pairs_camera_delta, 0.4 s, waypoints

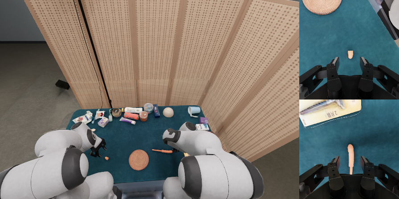R 193 380 991, -18 66 73, -12 72 -69, 47. L -365 404 948, 24 76 61, -44 64 -62, 47. Camera 1084, 2 -69 -72

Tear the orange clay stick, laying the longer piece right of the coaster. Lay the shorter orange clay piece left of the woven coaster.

R: position x=+1 y=-2 z=-5 rotation rx=-0.5 ry=+0.1 rz=-0.2 grip=-1 | L: position x=-2 y=-4 z=-6 rotation rx=-0.4 ry=+0.0 rz=+0.1 grip=-1
